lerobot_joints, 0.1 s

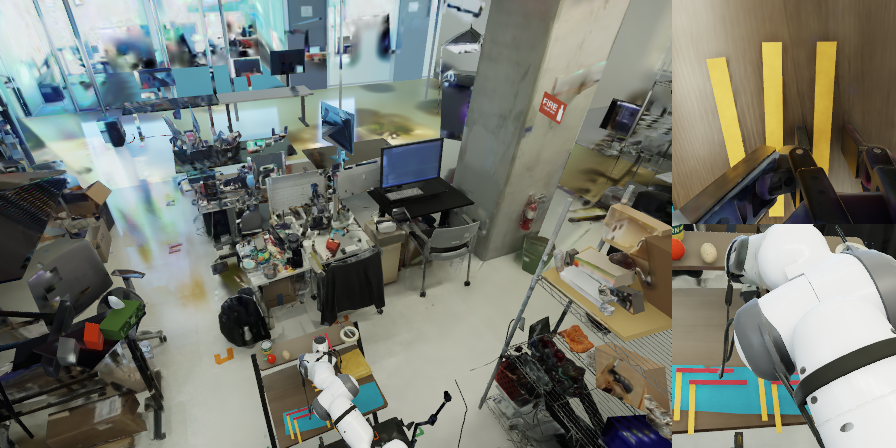R joints 20 73 -27 -67 35 133 79, 733 27 12, 1 0 -100, 100 -4 1, 30. Camera -528 370 2040, 77 -27 -57, -33 -95 0
{"j1.pos": 20.4, "j2.pos": 72.6, "j3.pos": -27.0, "j4.pos": -67.4, "j5.pos": 35.0, "j6.pos": 133.3, "j7.pos": 79.1, "grip.pos": 33}

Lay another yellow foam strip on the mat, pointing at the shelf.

{"j1.pos": 20.5, "j2.pos": 72.7, "j3.pos": -27.2, "j4.pos": -67.3, "j5.pos": 34.6, "j6.pos": 132.7, "j7.pos": 79.6, "grip.pos": 0}
